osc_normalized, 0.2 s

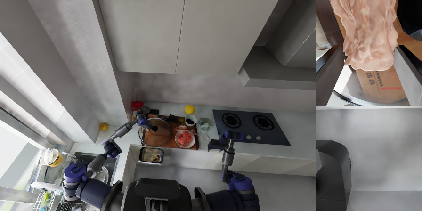R 416 -480 126, 0 0 -100, 0 -100 0, 90. L 595 151 121, 14 -16 -98, -30 -95 11, 43. Camera -87 -4 1311, 64 4 -77, 7 -100 1

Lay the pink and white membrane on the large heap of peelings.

[0.000, 0.000, 0.000, 0.000, 0.000, 0.000, -0.99, 0.000, -0.005, 0.052, -0.008, -0.036, -0.004, 0.05]
